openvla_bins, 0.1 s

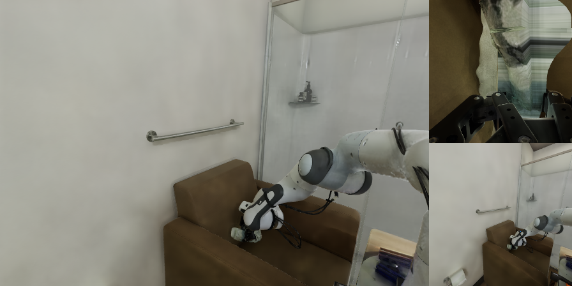R 155 509 1133, -29 83 48, 27 55 -79, 38. Camera 456, 2 -97 -23

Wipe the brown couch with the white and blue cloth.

119 134 118 122 130 130 3
